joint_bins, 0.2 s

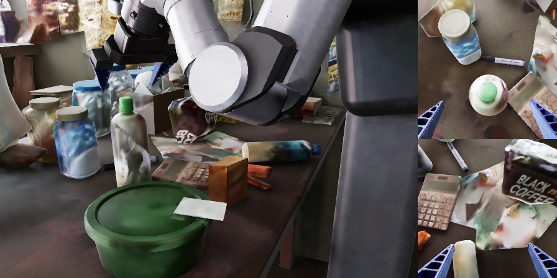R joints 24 -22 -13 -148 -46 76 -102, 275 -233 176, 61 32 -73, 37 -92 -9, 87. L joints -27 20 -9 -129 27 100 84, 422 104 237, 56 -32 -76, -50 -87 0, 103. Camera -48 745 385, 39 -86 -32, -91 -42 0

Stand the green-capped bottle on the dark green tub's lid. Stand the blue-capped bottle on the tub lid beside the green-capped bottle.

161 123 121 133 101 115 98 212 127 136 124 128 132 124 120 255
